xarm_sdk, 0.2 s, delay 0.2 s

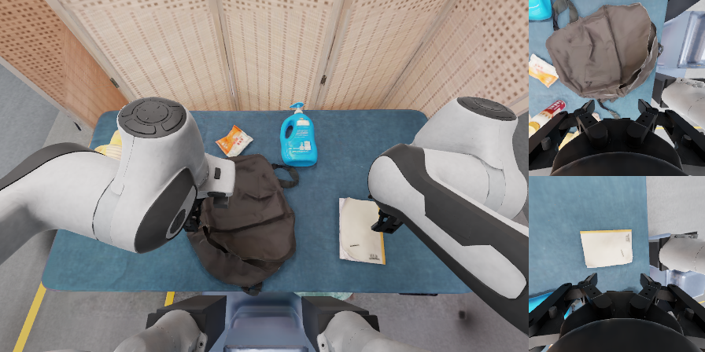R 320 -290 207, -19 6 -98, -96 18 20, 85. L 326 152 249, -3 12 -99, -100 0 3, 85. Camera 177 -13 767, 40 1 -92, 1 -100 -1
right.set_servo_cartesian([320.1, -289.7, 207.0, 168.3, 1.4, -100.8])
right.set_gripper_position(850)
left.set_servo_cartesian([325.9, 152.5, 248.9, 178.5, 7.1, -90.5])
left.set_gripper_position(850)

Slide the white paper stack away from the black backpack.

right.set_servo_cartesian([314.9, -312.9, 125.0, 158.9, 1.2, -109.8])
left.set_servo_cartesian([319.6, 78.6, 204.4, 179.2, 10.5, -89.8])
